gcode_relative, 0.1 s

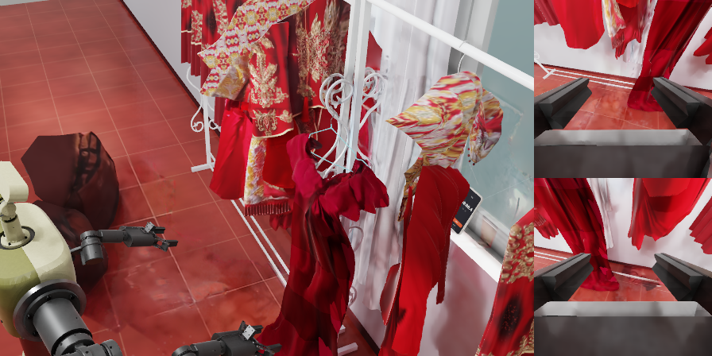R 619 -301 884, 89 1 -45, 1 -100 -1, 78. L 619 317 876, 88 2 -47, 1 -100 -2, 78. Base. Camera -113 -1243 2298, 50 66 -56, 79 -61 0

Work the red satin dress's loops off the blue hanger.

T1 G91 G1 X0.5 Y2.9 Z5.7 A0.6 B-0.4 C-0.3 S77.6
T2 G91 G1 X0.6 Y-0.6 Z3.7 A0.3 B-0.2 C0.0 S77.6
